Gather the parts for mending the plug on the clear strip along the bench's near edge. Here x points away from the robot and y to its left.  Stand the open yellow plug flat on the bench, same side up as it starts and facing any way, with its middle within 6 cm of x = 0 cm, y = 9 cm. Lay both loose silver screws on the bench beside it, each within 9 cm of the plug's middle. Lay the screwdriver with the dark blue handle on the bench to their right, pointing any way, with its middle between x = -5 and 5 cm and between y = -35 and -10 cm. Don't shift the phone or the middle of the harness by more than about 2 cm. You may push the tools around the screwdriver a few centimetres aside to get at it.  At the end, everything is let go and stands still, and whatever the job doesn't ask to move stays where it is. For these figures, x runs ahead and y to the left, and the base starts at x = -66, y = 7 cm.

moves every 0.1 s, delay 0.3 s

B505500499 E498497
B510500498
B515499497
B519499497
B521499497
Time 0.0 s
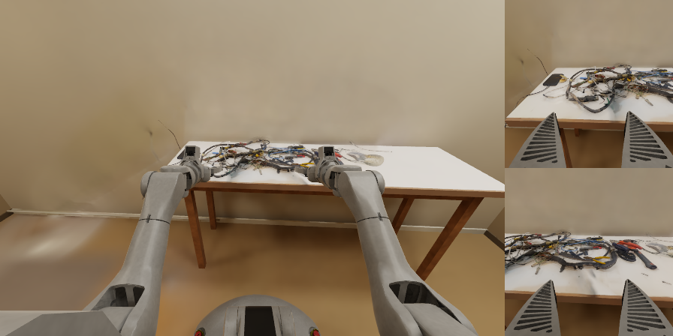C530 R561614440501543590600499499119e552594283 L450612439501541591600499500119e437594281 E500530

B522499497
B522498497
B523498496
B523498496
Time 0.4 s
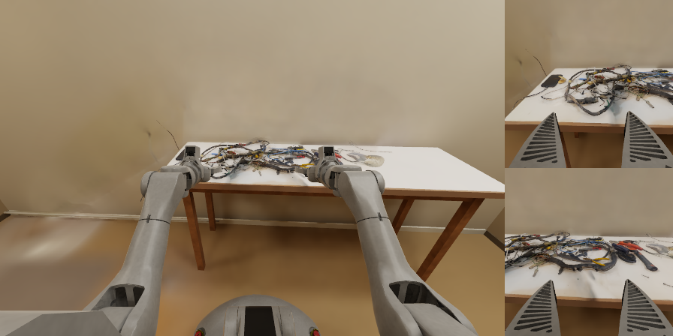C530 R563610441502543590600499498119e553590284 L453608442502541591600499498119e438590284 E500530

B523498496
B523498497
B522497497
B522497497
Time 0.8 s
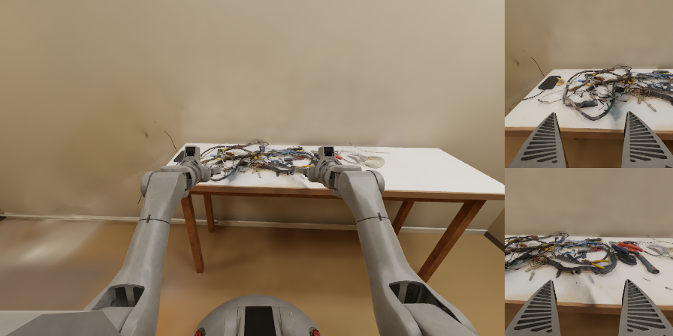C530 R563613443501543590600499499119e553593286 L452611442501541591600499499119e438593285 E500530

B522497496
B522497496
B522497496
B522497497
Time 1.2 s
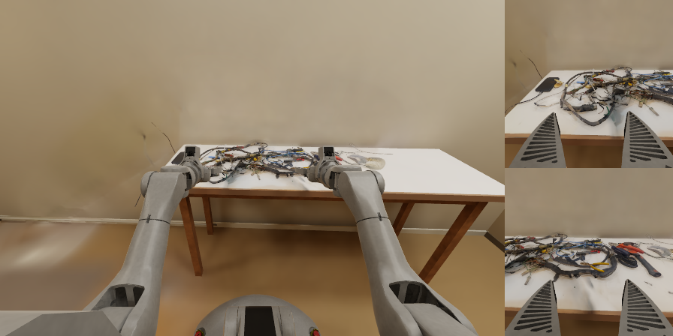C530 R563611442501543590600499499119e555591285 L452609441501541591600499500119e439591284 E500530

B522497497
B522497497
B522497497
B523497496
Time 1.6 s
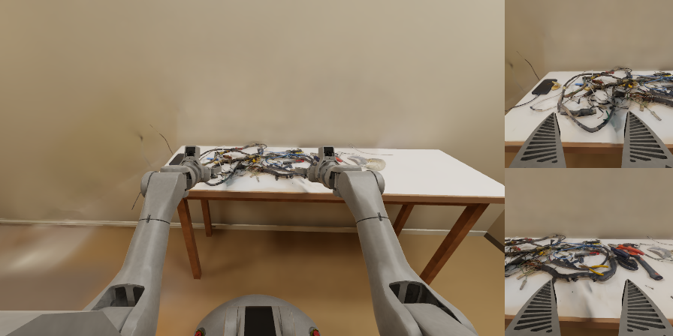C529 R562613439502543590600499498119e552592282 L451611439502541591600499499119e436592282 E500530

B523496496
B523496496
B523496497
B522497497
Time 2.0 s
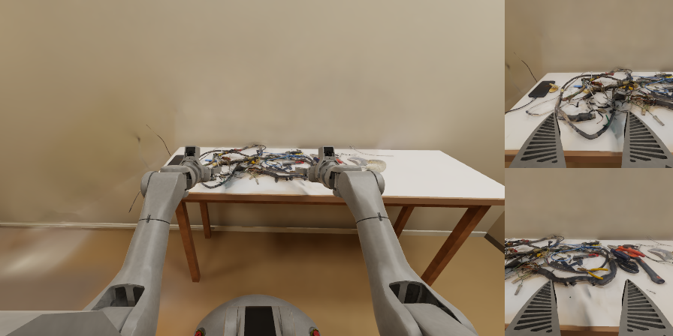C530 R563612442501543590600499499119e554592285 L452610441501541591600499499119e439592284 E500530

B522497497
B522497496
B522497496
B522497496
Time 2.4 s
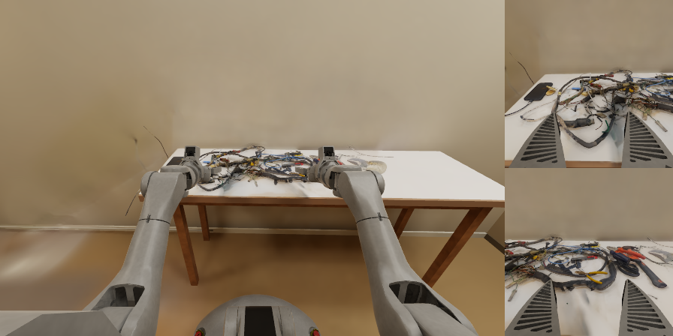C529 R563609445502543590600499498119e553588288 L452607446502541591600499499119e438588288 E500530

B522497497
B522497497
B523497497
B523497496
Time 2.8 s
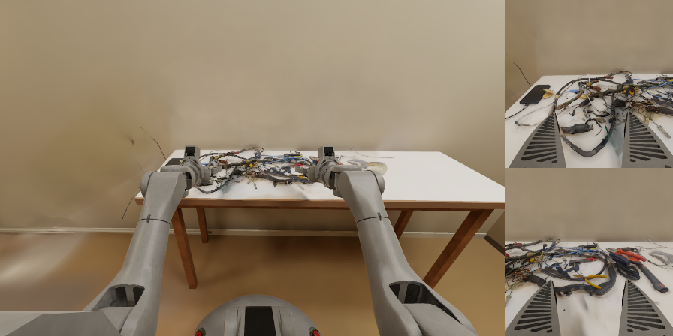C530 R562613442502543590600499498119e552593285 L451611442502541591600499499119e436593285 E500530

B523497496
B523497496
B522497497
B522497497
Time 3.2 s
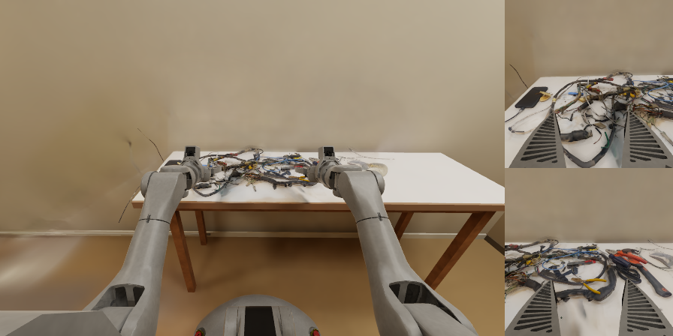C530 R559613445501543590600499499119e550593288 L448611444501541591600499500119e435593286 E500530

B522497497
B522497496
B522496496
B522496497
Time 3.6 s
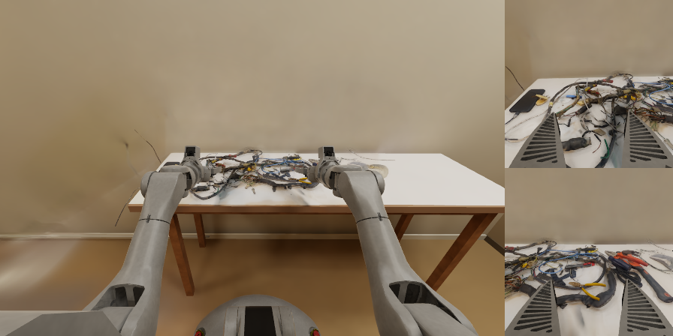C531 R562616439501543590600499499119e553596282 L451614439501541591600499499119e438596281 E500530

B523496497
B523497497
B523497496
B523497496
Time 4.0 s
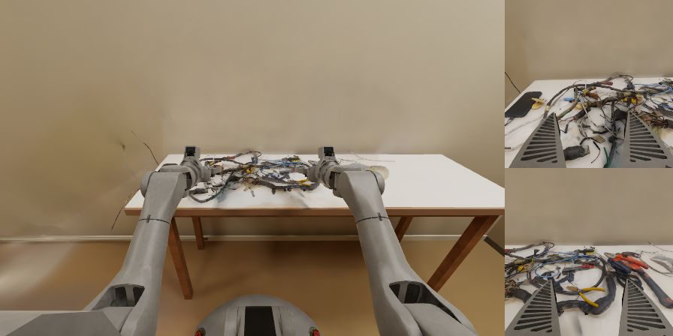C529 R563611441502543590600499498119e553591284 L452609442502541591600499499119e437591284 E500530

B522497496
B522497497
B522497497
B522497497
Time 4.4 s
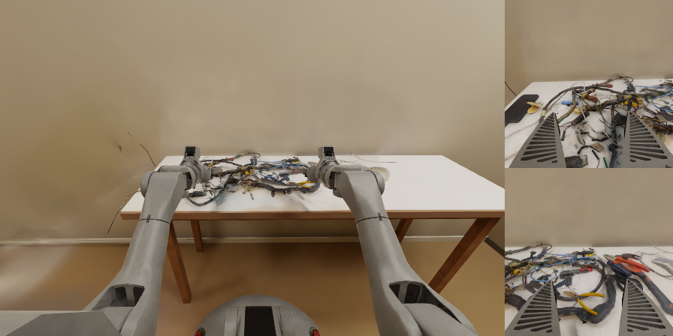C530 R564611440500543590600499500119e556591283 L453609438500541591600499500119e441591280 E500530

B522497496
B523497496
B523497496
B523497496
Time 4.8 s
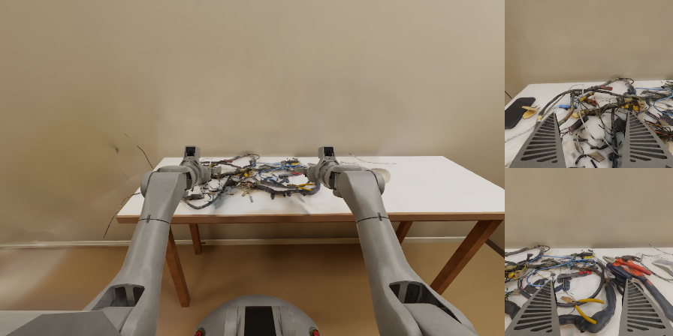C529 R558611442501543590600499499119e549591285 L447609442501541591600499499119e434591284 E500530

B523497497
B522497497
B522497497
B522497497
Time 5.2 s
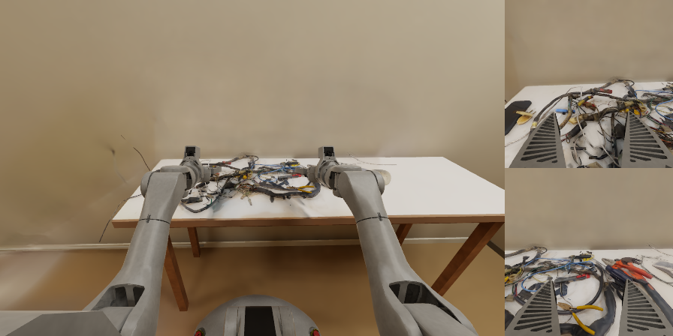C530 R563612444501543590600499500119e556592287 L453610443500541591600499500119e440592285 E500530

B522497496
B522497496
B523497497
B523497497
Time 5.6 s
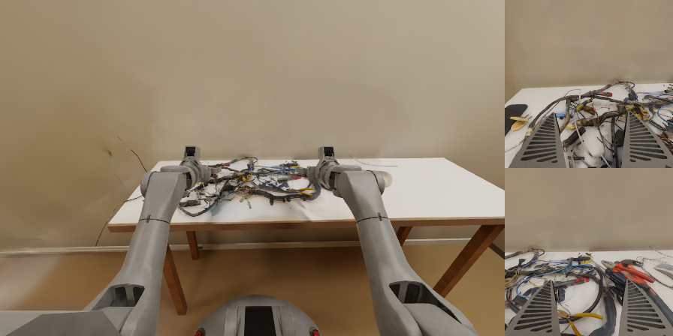C530 R565609439502543590600499499119e556589282 L454607439501541591600499499119e440589281 E500530

B523497497
B523497496
B522497496
B522497496
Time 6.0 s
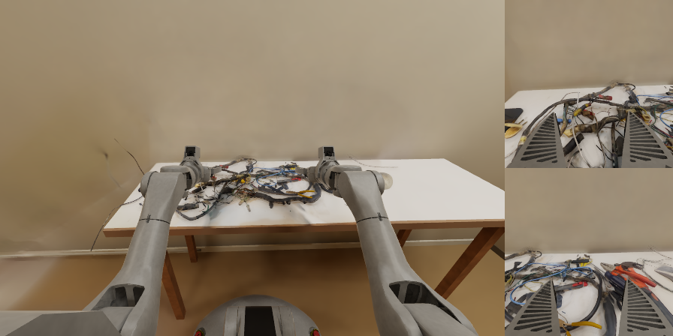C531 R563612439501543590600499500119e555592282 L453610438500541591600499500119e440592281 E500530

B522497497
B522497497
B523497497
B523497496
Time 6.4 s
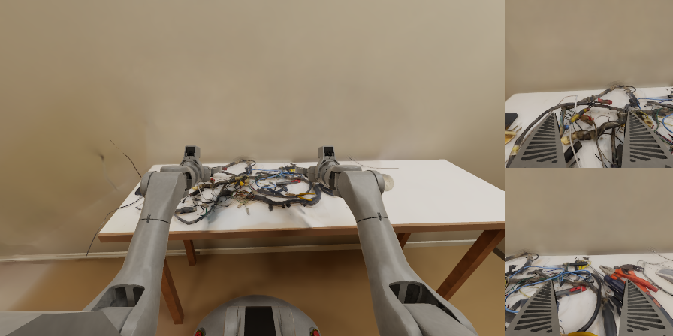C530 R565608446501543590600499499119e557588289 L455606446501541591600499500119e442588288 E500530

B523497496
B523497496
B522497497
B522497497
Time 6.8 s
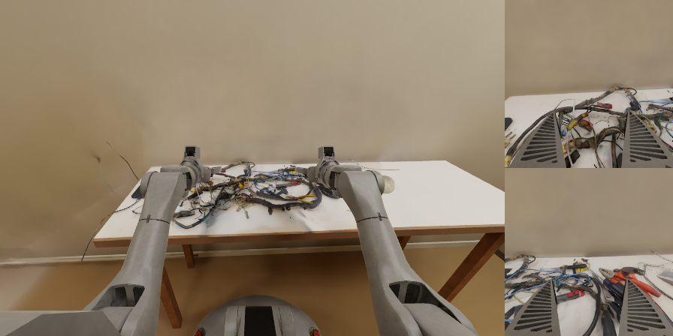C529 R563610445502543590600499498119e553590288 L452608445501541591600499499119e437590288 E500530

B522497497
B522497496
B523497496
B523497496
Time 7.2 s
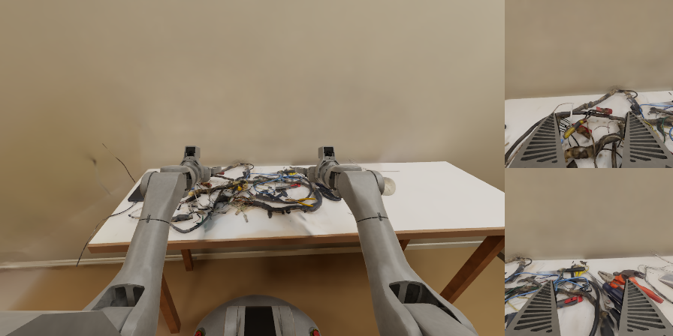C530 R566611441503543590600499497119e555591284 L455609443502541591600499498119e439591285 E500530

B523497497
B523497497
B523497497
B522497496
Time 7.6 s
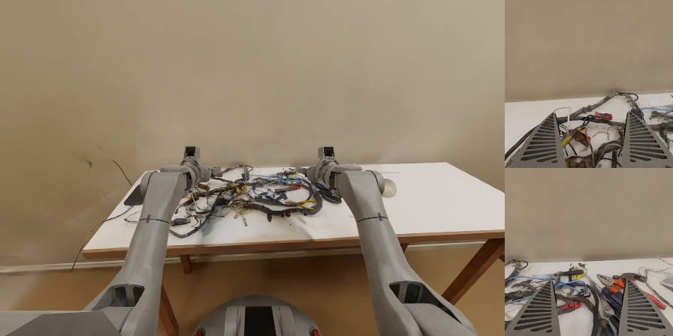C530 R562610440502543590600499499119e552590283 L451608440501541591600499499119e437590283 E500530

B522497496
B522497496
B522497497
B523497497
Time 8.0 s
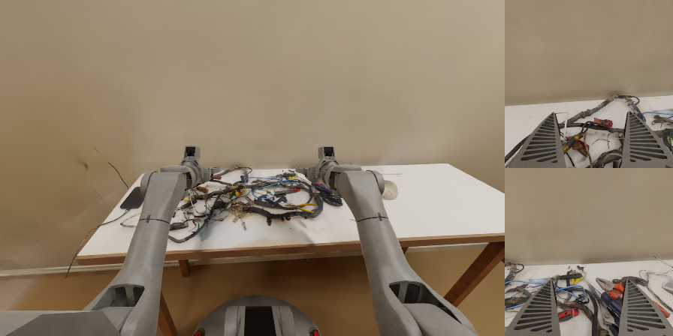C531 R563617442502543590600499499119e553597285 L452615442501541591600499499119e438597285 E500530

B523497497
B523497496
B523497496
B523497496
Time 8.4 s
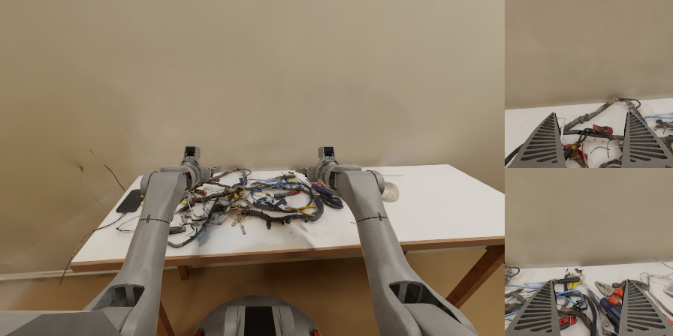C530 R562613440501543590600499499119e554593283 L452611440501541591600499499119e438593282 E500530

B522497497
B522497497
B522497497
B522497496
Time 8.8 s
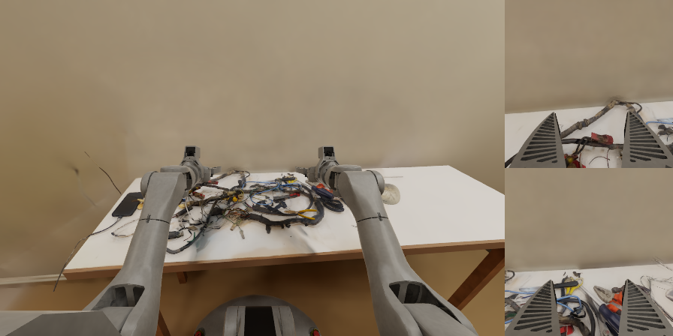C529 R563612442503543590600499497119e551592285 L453610444503541591600499497119e436592287 E500530

B523497496
B523497496
B523497497
B523497497
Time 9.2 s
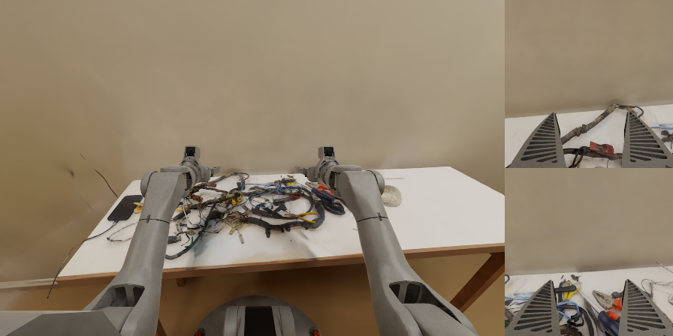C530 R564613439501543590600499499119e556593282 L453611438501541591600499500119e440593280 E500530

B523497497
B523497496
B522497496
B522497496
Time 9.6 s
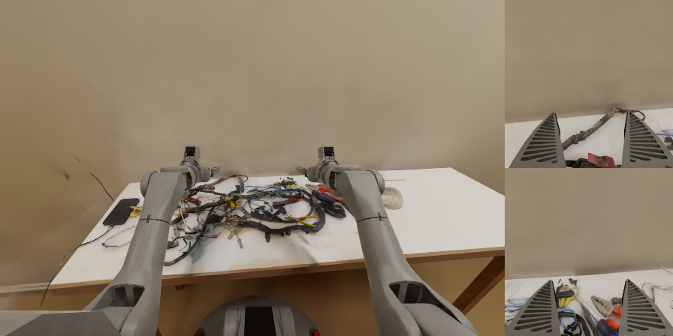C530 R566614437501543590600499499119e558594280 L456612436501541591600499500119e443594279 E500530

B517497498
B512497499
B508498499
B505498499
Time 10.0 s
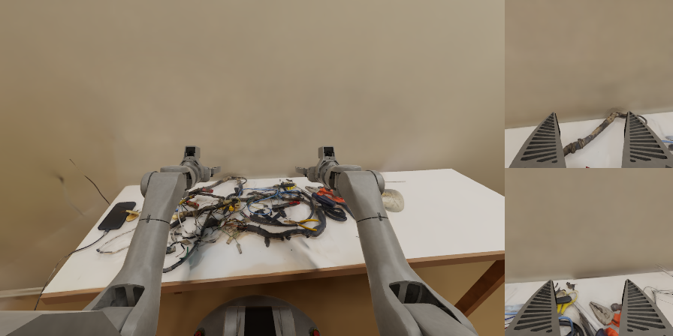C531 R565615442501543590600499499119e556595285 L454613441501541591600499499119e440595284 E500530

hold
hold
hold
hold
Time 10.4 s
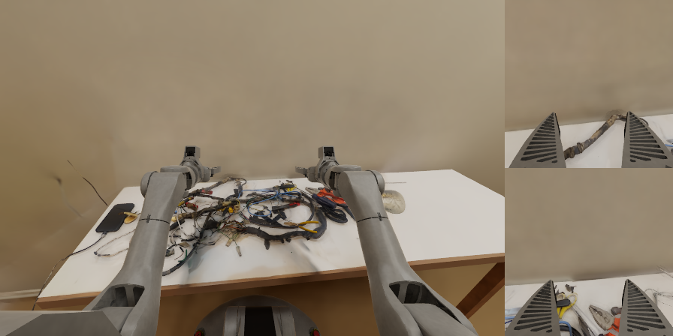C530 R563612442502543590600499499119e554592285 L452610442501541591600499499119e438592284 E500530

R500503498498495499460 L491501493497504502460
R500507497496490499460 L481501487494508505460
R502509496495488498460 L466501481492511508460
R504509497495489497460 L459501477490513510460
R503508497494489497466 L453501475488514511466
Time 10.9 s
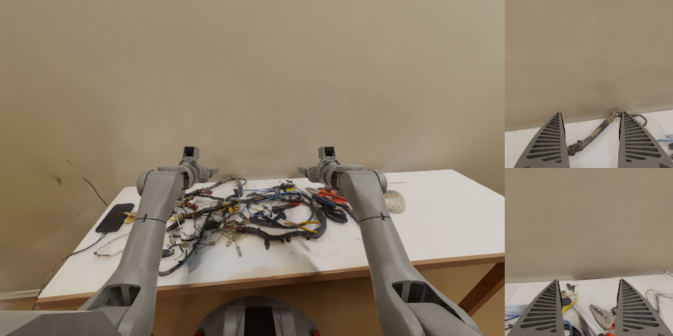C530 R563613442498545589600499503089e557592286 L451611440504544590600501495088e434590284 E500530

R502508496494488498489 L452500474488515512489
R503507496495488498500 L449501474488515512500
R504508497495488498500 L447502473488515512500
R504506498495488498500 L447499475489515512500
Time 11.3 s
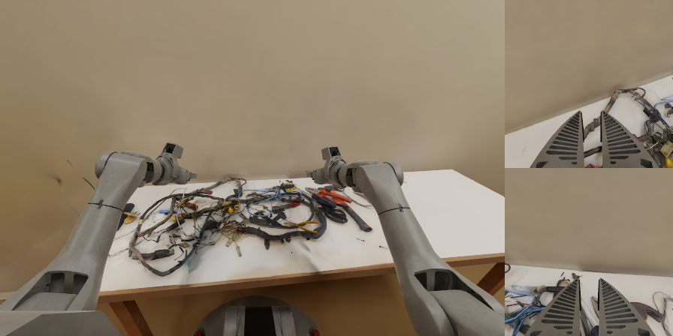C530 R563616440484551584598497520032e568590289 L438612430516558580596510474031e413580285 E500530

R505505498496489498500 L447497475489515512500
R504504498496489498500 L448497476489515512500
R503505498495488498500 L448495477490515511500
R504504499495488498500 L447493478490515512500
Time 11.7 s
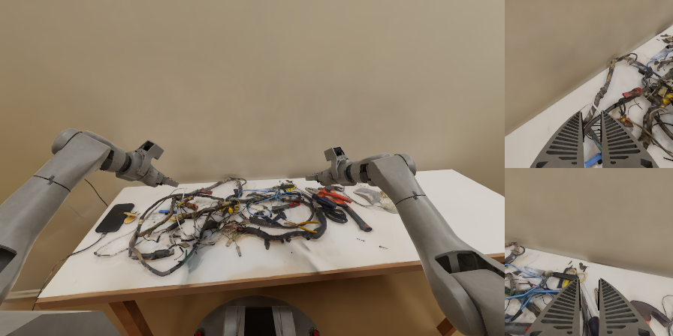C530 R563621438472558576593497537032e579585294 L422615418523574564585517450031e394559285 E500530

R505503500496489498500 L448493477490515512500
R505503500496489498500 L451494479490515511500
R505503500496489498500 L452497479490515510500e503461517
R507503501497490497500 L458501481490515510500e506456521
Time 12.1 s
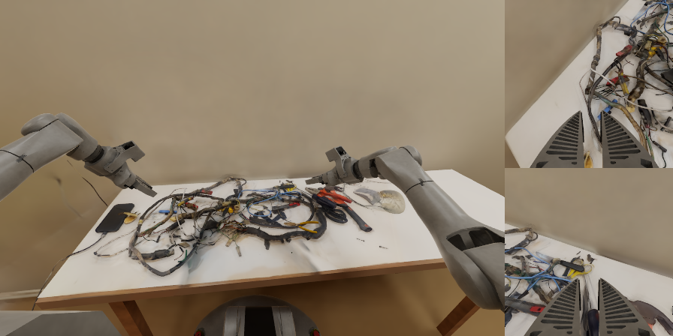C530 R563624436462564567586498551032e586579299 L406617408524585546570518431031e387542286 E500530

R506503501497490498500 L458496487493513509500
R504503501499494499500 L475497499496510506500
R504501502 L490503506498507504500
R500505499 L502506508499504501500
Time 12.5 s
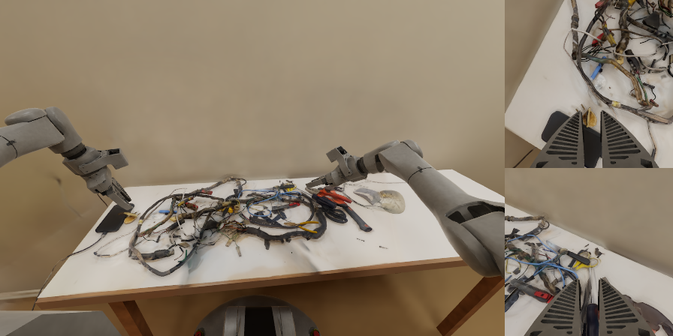C529 R564628434453569555576500565032e588570306 L386623394517596523548512413031e389527295 E500530

R501507498 L503510504
R501505499 L502506501
R500503500 L502503500
R500502500 L501502499
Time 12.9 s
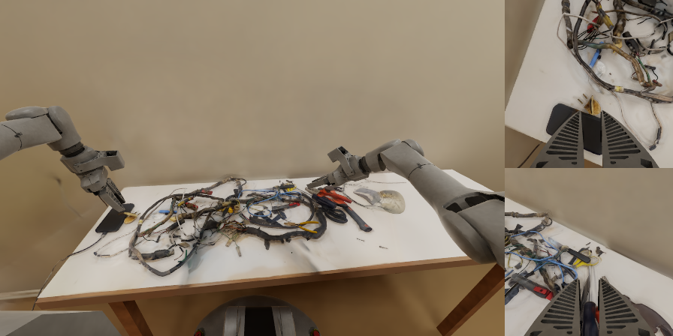C529 R565628435452570553574500568032e587567309 L381625395514597518541511409031e394523302 E500530

L500502499
L499502499
L499502499
hold
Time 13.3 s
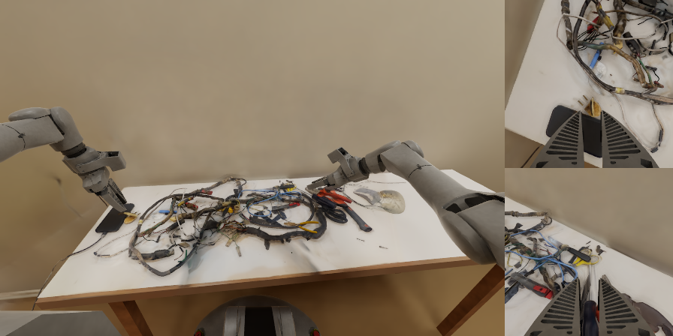C529 R565629434452570553574500568032e587567309 L382625396515597518540511409031e395523303 E500530

hold
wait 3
R499508501500502500487 L501508501500499500491
R497517502500503500487 L502517502500498500491
R495520501499502500493 L503520502500498500494
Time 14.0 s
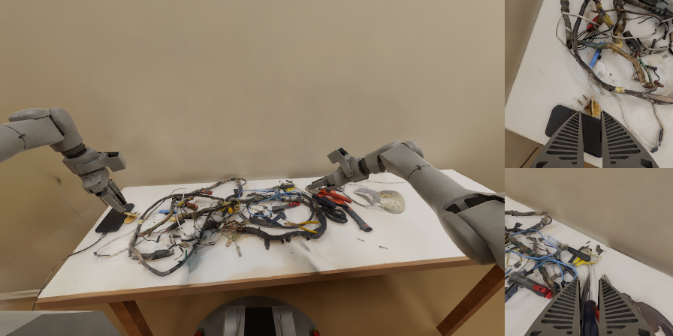C529 R565630434452570553574500568032e587568308 L382626395515597518540511409031e395523303 E500530

R495518502499502500500 L504519501
R496513503 L504514501
R496510502 L504511501e506499507
R497507502 L504508502e506496506
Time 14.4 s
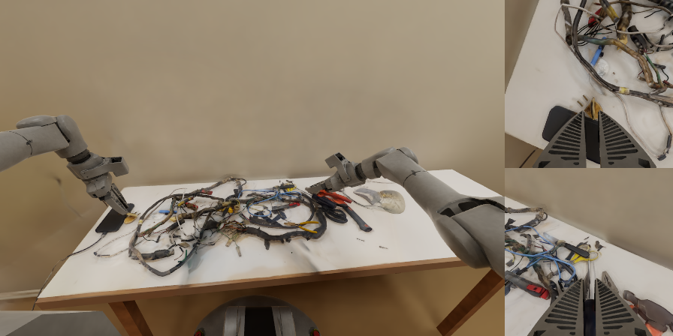C529 R564636435454570554576500565018e585569308 L382632396513597518541511410022e396525304 E500530

R498504502 L502499506
R498502502 L502498505
R499502502 L502500503
R499501501500499500481 L503500502501500499477
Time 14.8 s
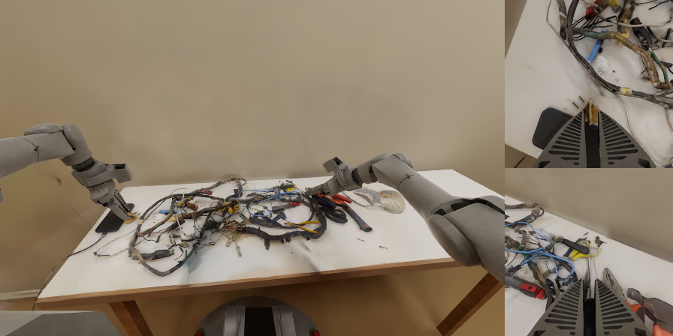C529 R563640436454570555577500564018e583569309 L383637396513598517542510410022e398526306 E500530

R499499501500500500481 L503499502501500499477
R499499500500500500495 L501499501500500499493e501497501
L500499500500499500494
L501498500500499500494
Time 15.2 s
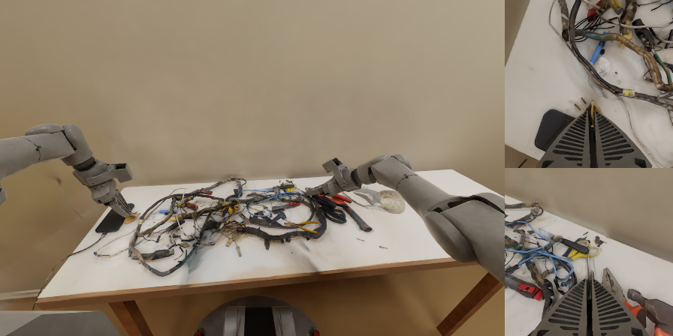C529 R563641437454570555576500564004e582568310 L383637397513597518542511410007e399526307 E500530

hold
hold
hold
L502499501
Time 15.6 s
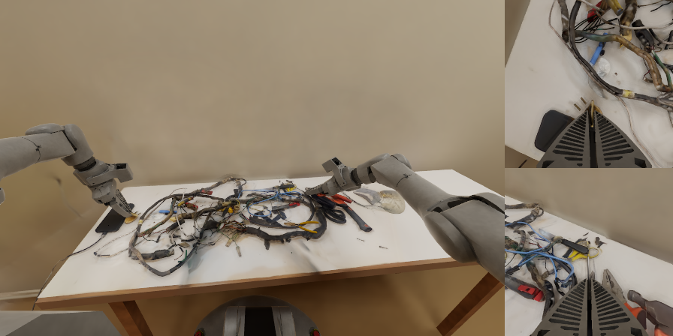C529 R563640437454570555576500565003e582568310 L383637397513597518542511410007e399526307 E500530

hold
hold
hold
hold
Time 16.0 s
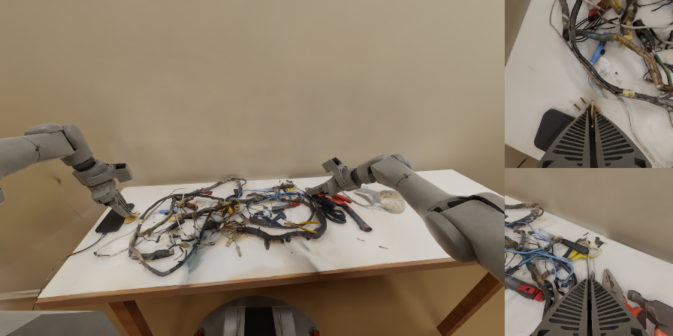C529 R563640437454570555576500565003e582569310 L383637397514597518542511410007e399526307 E500530

R501499500500502500497 L500492500
R502498501500504500497 L500485500
R502494502500504500497 L498473500
R502489502500503500497 L497465500
R501482502 L504462497500502501494
R501477501 L512463493501503501494
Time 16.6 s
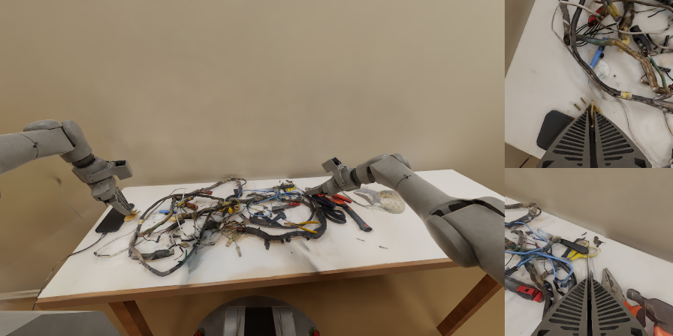C529 R563640437456570556578499563003e582570309 L384633397514597518542510410007e398524306 E500530

R499469495501499501497 L530476483501505501494e479481472
R498464489500498501497 L544489473500506501494e479484469
R495472470500492501497 L553493471501507500494
R491480454500486501497 L555498470501507500494
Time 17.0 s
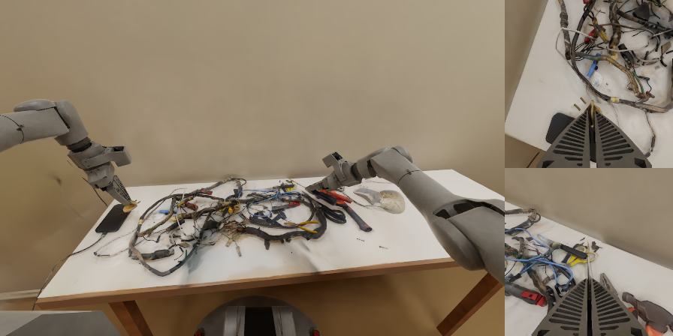C529 R563633437457571556579499561003e585570307 L390621394515597517539510408007e393518300 E500530

R491495443500483500497 L556504467500508501494
R491501442500482499497 L556506466500508501494
R490504440500482499497 L557506466500508500494
R490503440501482500497 L557506466499507500494
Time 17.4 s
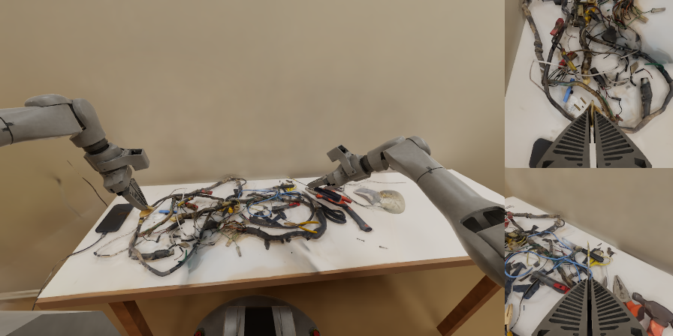C530 R560624423449570550569500572003e594572300 L411618383517597517529511405007e386515290 E500530

R489504440501481500497e532496468 L557506467499508500494
R488505439500481500497e533490471 L559506468500508500494
R492503441500482499497 L560505467500508500494
R491503440500482499497 L560505467500508501494
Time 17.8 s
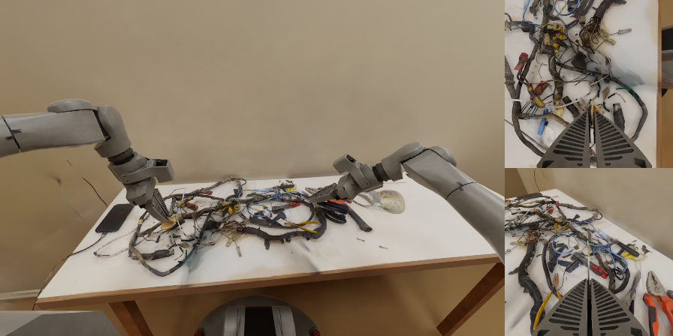C530 R555624400437570535549500587003e604575289 L434620371518597514519511402007e385515287 E500530

R488506441500482500497 L560505468500509500494
R488507443500482500497e521486479 L561505468500509500494
R490513455500485500497e517486485 L554510472500508500494
R497516470501489499497 L548516474500507500494
